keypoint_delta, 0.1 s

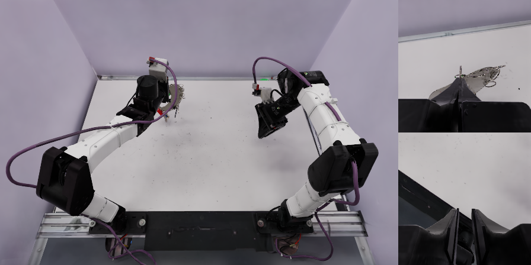R 232 645 387, -42 91 3, 82 36 45, 15. L -127 593 566, 17 24 96, 98 1 -18, 1. Camera 854, 0 86 52, 100 0 0

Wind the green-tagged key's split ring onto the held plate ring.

R500500500496498498504502502 L500503498495502501504502499
